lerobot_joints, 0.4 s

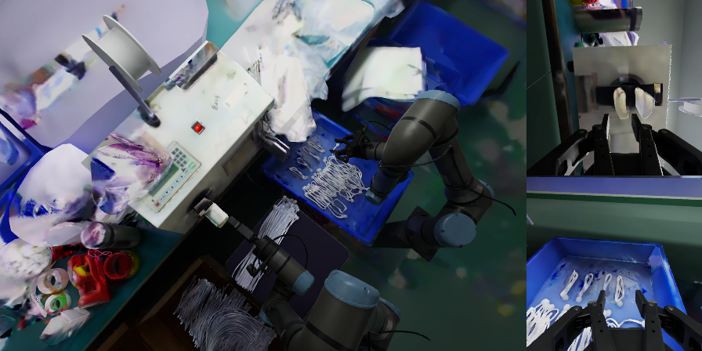R joints -91 -143 -141 61 101 -9, 506 -364 -149, 75 17 -64, 22 -98 0, 53. L joints -79 -123 -135 77 79 -89, 604 195 152, 100 1 0, 0 -3 100, 40. Camera 477 189 1147, 14 -18 -97, -77 -64 0
{"right_j1.pos": -91.4, "right_j2.pos": -143.1, "right_j3.pos": -140.6, "right_j4.pos": 61.3, "right_j5.pos": 101.5, "right_j6.pos": -9.4, "right_grip.pos": 60, "left_j1.pos": -79.2, "left_j2.pos": -122.8, "left_j3.pos": -134.5, "left_j4.pos": 76.5, "left_j5.pos": 78.5, "left_j6.pos": -88.6, "left_grip.pos": 45}

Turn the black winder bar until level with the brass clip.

{"right_j1.pos": -91.4, "right_j2.pos": -143.1, "right_j3.pos": -140.6, "right_j4.pos": 61.3, "right_j5.pos": 101.5, "right_j6.pos": -9.4, "right_grip.pos": 60, "left_j1.pos": -79.5, "left_j2.pos": -124.1, "left_j3.pos": -130.5, "left_j4.pos": 73.7, "left_j5.pos": 78.7, "left_j6.pos": -82.3, "left_grip.pos": 46}
